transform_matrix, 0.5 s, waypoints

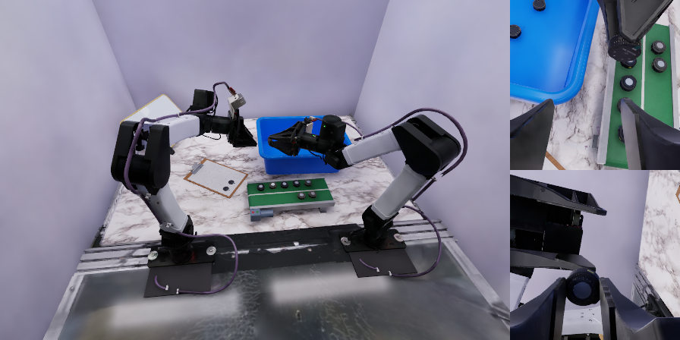R 281 -11 222, 50 87 -2, 6 -5 -100, 28. L 298 67 223, 11 -96 -24, -98 -15 16, 55. Camera -386 112 710, 73 -6 -68, -8 -100 0
right matrix: 0.866 0.058 0.497 0.281 -0.495 -0.052 0.868 -0.011 0.076 -0.997 -0.016 0.222; gripper: 0.028
left matrix: 0.191 -0.975 0.110 0.298 -0.216 -0.151 -0.965 0.067 0.958 0.161 -0.239 0.223; gripper: 0.055

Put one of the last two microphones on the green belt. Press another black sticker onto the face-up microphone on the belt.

right matrix: 0.885 0.254 0.390 0.255 -0.276 -0.388 0.879 -0.026 0.375 -0.886 -0.273 0.191; gripper: 0.015
left matrix: 0.542 -0.784 0.304 0.302 -0.316 -0.525 -0.791 0.103 0.779 0.333 -0.532 0.186; gripper: 0.040
